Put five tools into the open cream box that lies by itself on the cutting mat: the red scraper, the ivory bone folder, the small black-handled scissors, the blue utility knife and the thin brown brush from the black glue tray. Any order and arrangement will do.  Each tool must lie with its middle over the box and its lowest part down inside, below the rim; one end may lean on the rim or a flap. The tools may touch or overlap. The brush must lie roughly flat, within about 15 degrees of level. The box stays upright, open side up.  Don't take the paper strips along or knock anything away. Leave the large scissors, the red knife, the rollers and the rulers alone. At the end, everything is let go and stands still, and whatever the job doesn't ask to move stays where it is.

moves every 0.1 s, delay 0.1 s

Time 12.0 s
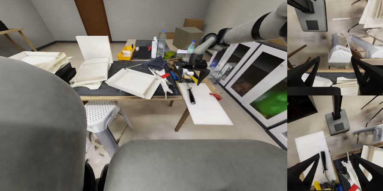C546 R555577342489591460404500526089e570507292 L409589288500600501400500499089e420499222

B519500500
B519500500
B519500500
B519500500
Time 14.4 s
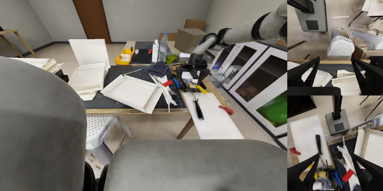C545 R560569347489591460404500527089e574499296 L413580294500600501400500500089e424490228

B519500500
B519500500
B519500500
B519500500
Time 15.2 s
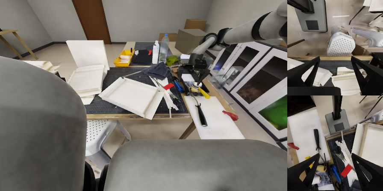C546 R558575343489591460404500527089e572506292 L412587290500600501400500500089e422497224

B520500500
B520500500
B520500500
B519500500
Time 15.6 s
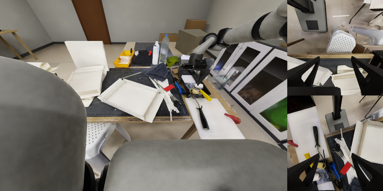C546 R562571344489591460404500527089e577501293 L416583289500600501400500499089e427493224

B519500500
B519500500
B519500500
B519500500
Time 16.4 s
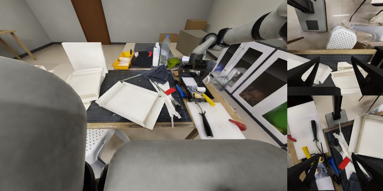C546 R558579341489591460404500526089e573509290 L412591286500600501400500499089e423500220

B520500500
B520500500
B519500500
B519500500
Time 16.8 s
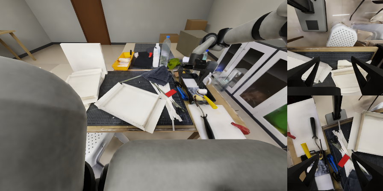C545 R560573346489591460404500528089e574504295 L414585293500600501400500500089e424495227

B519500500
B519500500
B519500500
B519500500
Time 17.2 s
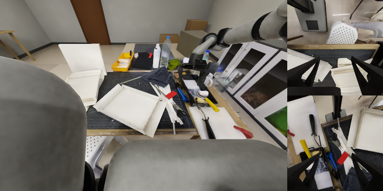C545 R563576349489591460404500526089e577507298 L417588294500600501400500499089e428498229

B519500500
B519500500
B520500500
B520500500
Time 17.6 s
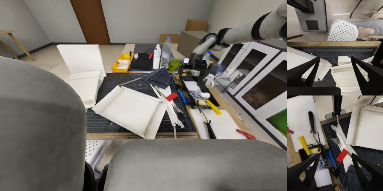C547 R559573340489591460404500526089e574503290 L413584286500600501400500499089e424494220

B520500500
B519500500
B519500500
B519500500
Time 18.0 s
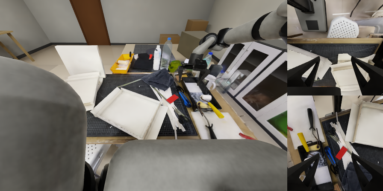C545 R559574345489591460404500527089e574504294 L413586291500600501400500499089e424496225

B514500500
B509500499
hold
hold
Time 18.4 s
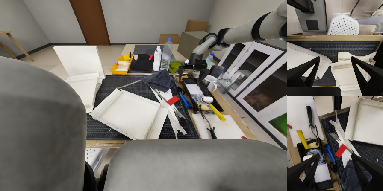C545 R560575349489591460404500527089e574505298 L414587295500600501400500499089e424497229

hold
hold
R506506490502499500460
R512513480504499499460
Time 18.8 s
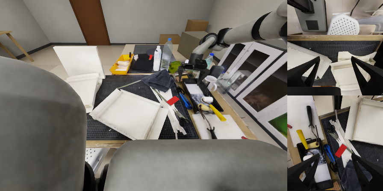C545 R561576348489591460404500527082e575504297 L414587295500600501400500499089e424497229

R515514476505498498460
R510510478507497499472e520479477
R512511479507498499487e535484473
R521513477506500500500
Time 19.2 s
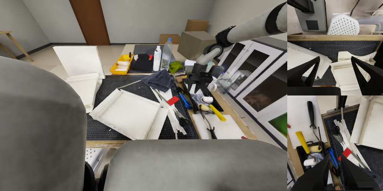C545 R564583338493594466402500522027e577498291 L414587295500600501400500499089e424497229

R523515477506501499500
R516514477506499500500
R512510481506499500500e528498474
R511508484505500500500e526501476
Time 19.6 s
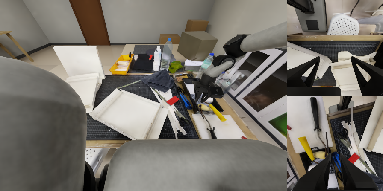C545 R572590328495597474402500520025e589495280 L414587295500600501400500499089e424497229

R512508486504500499500
R508507491
R504504493502500500500
R505504493
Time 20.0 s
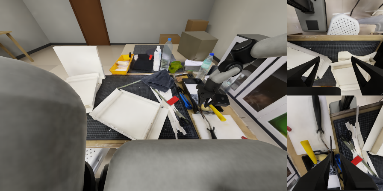C545 R575593324496597478402500519025e595496274 L414587295500600501400500499089e424497229

R505504492
R505503496502500500500e512504490
R503502496e512504490
R505503495
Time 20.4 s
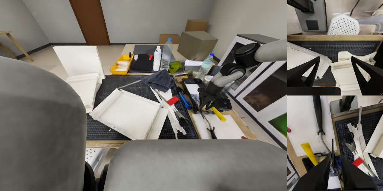C545 R576594322496598480402499518025e598496271 L414587295500600501400500499089e424497229

R506504495501501499500
R504503496
R503502495501500500500
R502501497
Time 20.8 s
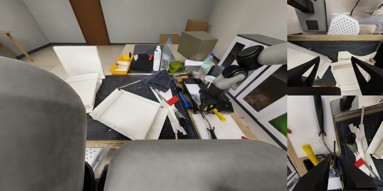C545 R578596320496598481402500519025e600497269 L414587295500600501400500499089e424497229

R501500498
hold
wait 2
R500507499
R500513498
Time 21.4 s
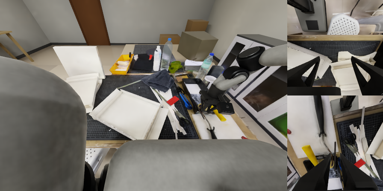C545 R578596320496598481402500519025e600497269 L414587295500600501400500499089e424497229

R500514496
R500508496
R500506499
R499506500
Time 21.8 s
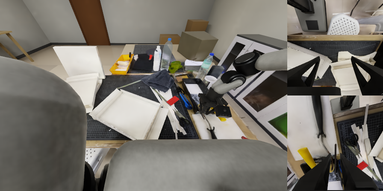C545 R578601319496598482402500519025e601499270 L414587295500600501400500499089e424497229

R499507499
R499506499e505505501
R499506499e505505501
R500505500
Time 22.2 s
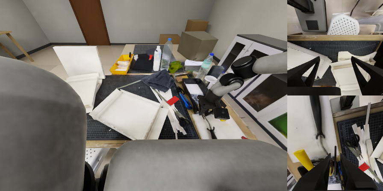C545 R578604318495598481402499519025e602500271 L414587295500600501400500499089e424497229

R501504501
R500503501
hold
hold
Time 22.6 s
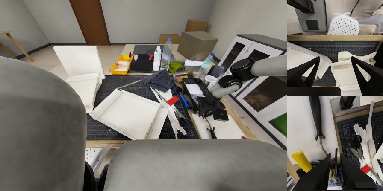C545 R578606318496598481402500519025e602501271 L414587295500600501400500499089e424497229

R499498502
R499499502
hold
hold
R501498501
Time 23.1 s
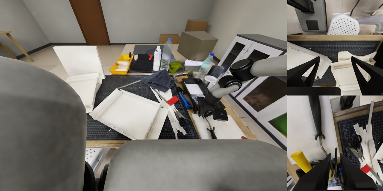C545 R578606318496598481402500519025e602502271 L414587295500600501400500499089e424497229

R500498501
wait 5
R499499500500500500495
R498499500500500500495
R499499500500500499492
R499499500500500499492
R499499499500500500492
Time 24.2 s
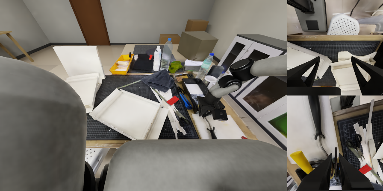C545 R578606319496598481402500519016e602502271 L414587295500600501400500499089e424497229

R499499498500499500494
R500499499500500500495
R501499500500500500495
R501499500500500500495
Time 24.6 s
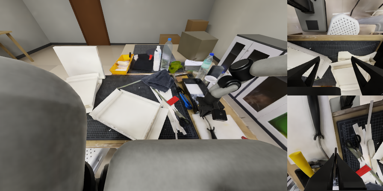C545 R578606318496598481402500519005e602502271 L414587295500600501400500499089e424497229

R501499500500500500495
hold
R500487501508500498500
R500476501516500496506
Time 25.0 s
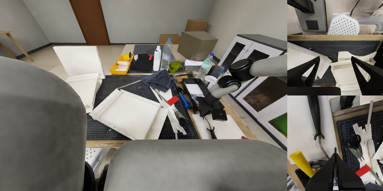C545 R577606318497598483402500519004e603501269 L414587295500600501400500499089e424497229

R497469501520500496500
R495470502521501496500
R482478498512502498500
R472484496505503499500e504500486
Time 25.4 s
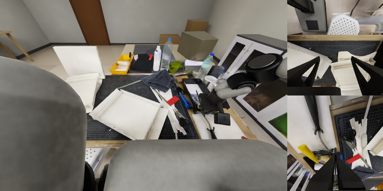C545 R573594318502600510402500520004e604496254 L414587295500600501400500500089e424497229

R466495494501503500500e503501501
R464502490499503501500
R467506490498503500500
R463505490499502500500
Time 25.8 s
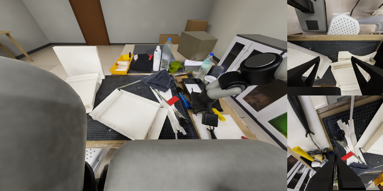C545 R562593317503599512403500524004e604496253 L414587295500600501400500499089e424497229

R464504491499502500500
R464504490499502500500
R464504492499502500500
R463504491499502500500
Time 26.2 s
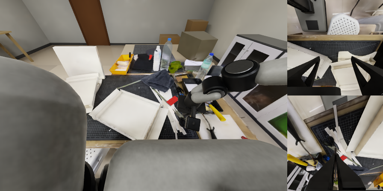C545 R548595314503599511404500528004e602495260 L414587295500600501400500499089e424497229

R463504491499502500500
R463504489499502500500
R463504490499502500500
R463504489498502500500
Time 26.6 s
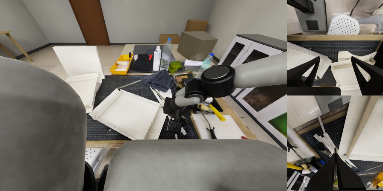C545 R531597312504599512406500534004e596495273 L414587295500600501400500499089e424497229

R463504489
R464505488498501500500
R464505488499502500500
R464504488499502500500e467503530
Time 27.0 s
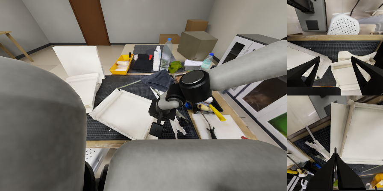C545 R517599309504599511407500538004e587497285 L414587295500600501400500499089e424497229

R463505488498502500500e464503528
R462505491
R466512495500501500500
R471521491499501500500
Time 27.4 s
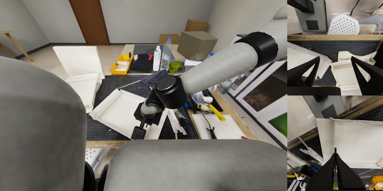C545 R505601306505599510408501540004e576500295 L414587295500600501400500499089e424497229

R481526494
R490525495
R497522497
R496511499
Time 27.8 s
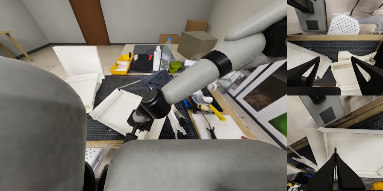C545 R499610304506599509409501541004e567507303 L414587295500600501400500499089e424497229

R497509499
R499511501
R500512501
R499509500
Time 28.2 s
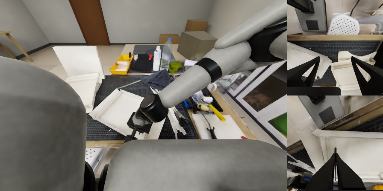C545 R498615304506599509409501541004e564511305 L414587295500600501400500499089e424497229

R499507500
R499506500
R499505501
R499505501
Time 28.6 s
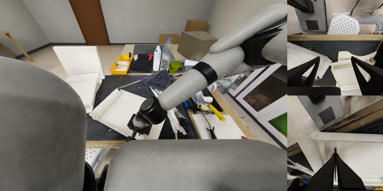C545 R498618304505599509409501541004e564513306 L414587295500600501400500499089e424497229

R500505500
R499504500
R499502501
hold
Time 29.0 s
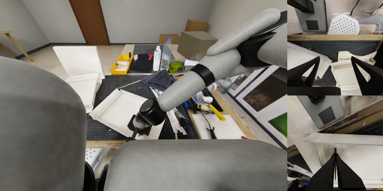C545 R498620304505599509409501541004e563514306 L414587295500600501400500499089e424497229

hold
hold
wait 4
R500499500500501500521
R500499500500500500521
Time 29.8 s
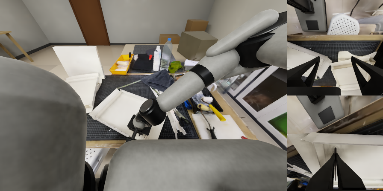C545 R498620304505599510409501541012e563514306 L414587295500600501400500499089e424497229

R500499499500500500513
hold
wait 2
R505478500
R509457501
